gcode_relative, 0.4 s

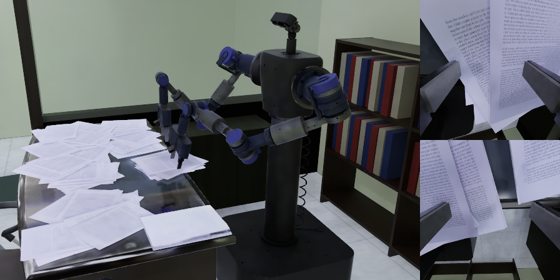R 418 -474 99, 1 0 -100, -3 -100 0, 90. L 434 -194 64, 10 -33 -94, 14 -93 34, 71. Camera 934 1678 881, -32 -88 -34, -94 34 0

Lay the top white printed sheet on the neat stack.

T2 G91 G1 X-2.9 Y-8.0 Z-9.1 A-0.1 B-0.2 C-0.2 S24.6
